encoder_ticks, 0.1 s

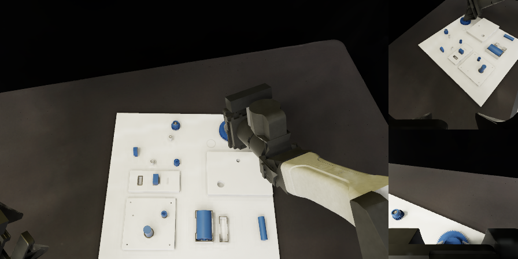R joints 8 109 55 22 -1 0, 474 -182 34, 83 13 -54, 15 -99 0, 29. L joints 18 85 73 -66 45 71, 298 252 170, 38 -62 -69, -86 -52 0, 74. Camera 141 20 744, 44 -14 -89, -25 -97 3
2136,3288,2670,2295,2039,2048,29,2254,3010,2883,1300,2564,2861,74

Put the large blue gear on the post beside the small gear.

2141,3216,2715,2179,2040,2049,0,2254,3010,2883,1300,2564,2861,74
